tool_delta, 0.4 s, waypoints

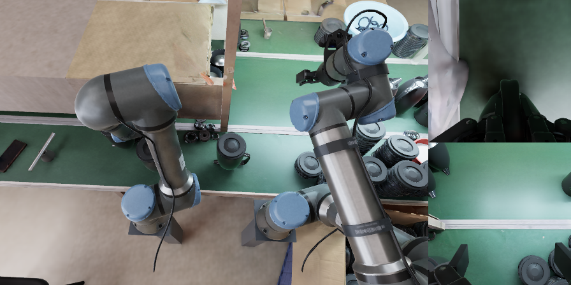R 339 622 541, 4 89 46, 100 -3 -3, 88. L -350 1053 588, -43 90 -6, 14 0 -99, 20. Camera 1128, 1 89 46, 100 -1 0

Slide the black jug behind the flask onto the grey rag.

L507501502499500500480
